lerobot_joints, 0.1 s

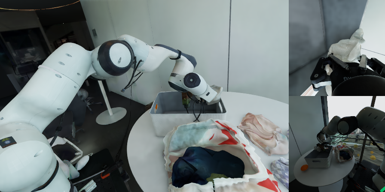R joints 24 55 -14 -76 107 161 -28, 848 194 135, 69 42 -59, 41 45 79, 88. Camera 188 -392 556, 36 85 -40, 87 -46 -20
{"j1.pos": 23.6, "j2.pos": 54.8, "j3.pos": -13.9, "j4.pos": -75.7, "j5.pos": 106.7, "j6.pos": 160.5, "j7.pos": -28.0, "grip.pos": 100}

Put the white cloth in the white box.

{"j1.pos": 22.4, "j2.pos": 50.9, "j3.pos": -12.4, "j4.pos": -81.3, "j5.pos": 114.0, "j6.pos": 158.1, "j7.pos": -36.4, "grip.pos": 100}
